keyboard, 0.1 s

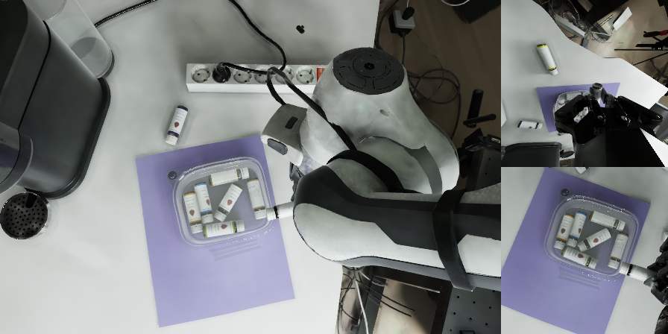R 85 695 73, -9 95 -29, 22 -26 -94, 23. Camera 798, 0 98 20, 100 0 0

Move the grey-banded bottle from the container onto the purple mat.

> d2 f3 s12 q1 x23
